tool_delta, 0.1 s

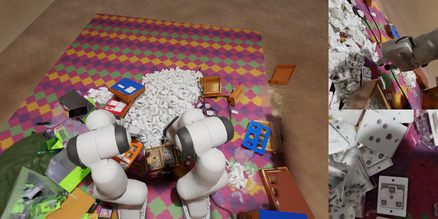R 123 1173 535, -12 99 11, 77 16 -61, 42. L -156 1053 550, 90 43 -7, 33 -78 -53, 73. Camera 1265, -1 82 57, 100 1 0

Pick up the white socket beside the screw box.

R501501524501500505501 L521509498478513503500
